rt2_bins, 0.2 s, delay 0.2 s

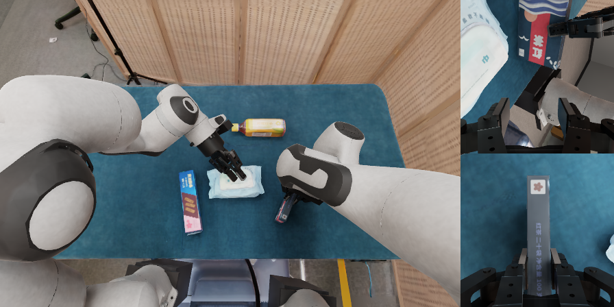R 337 -171 87, -30 17 -94, 33 94 7, 18. L 369 16 152, -53 -69 -50, -9 -53 84, 45. Camera 156 -5 867, 37 7 -93, 14 -99 -2

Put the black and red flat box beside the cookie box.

0 128 129 137 143 125 133 255 128 135 128 117 127 136 121
